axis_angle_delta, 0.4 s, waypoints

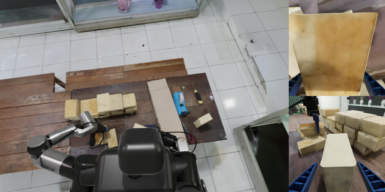R 242 -42 115, 39 88 -26, 91 -41 -1, 78. L 267 284 79, 0 0 -100, 14 99 0, 100. Camera 26 -42 1296, 38 -1 -92, -3 -100 0

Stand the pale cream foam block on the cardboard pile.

right position: 0.1 0.0 0.1; rotation: 0.58 -0.63 0.52 0.1; gripper: 3.7
left position: -0.1 0.1 -0.1; rotation: 0.90 -0.05 0.43 0.1; gripper: 10.1
